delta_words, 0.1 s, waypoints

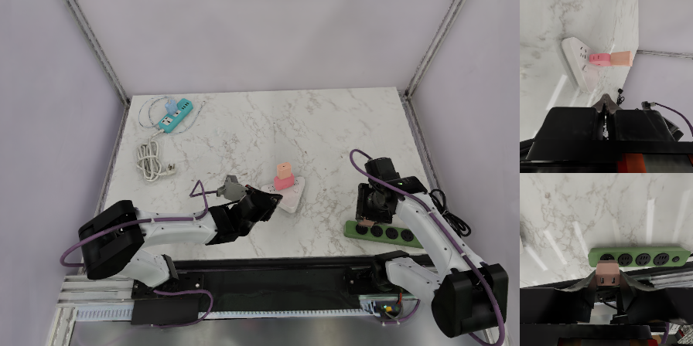R 290 864 362, 5 95 31, 99 1 -17, 41. L 27 832 418, 35 52 78, 38 -84 38, 0. Camera 956, -2 86 52, 100 3 0

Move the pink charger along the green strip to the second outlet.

R left 1 up 1 away 1 tipaway 0 close 41 L right 0 cw 1
